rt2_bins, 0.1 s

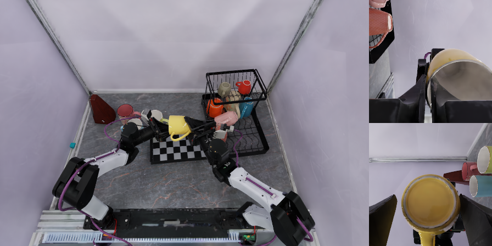R 337 -57 283, 93 38 0, 0 0 -100, 86. L 343 5 238, 48 -87 1, 4 3 100, 6. Camera -94 -40 981, 53 0 -85, 0 -100 0

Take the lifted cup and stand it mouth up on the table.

0 128 128 128 128 129 128 0 128 128 128 128 127 128 255
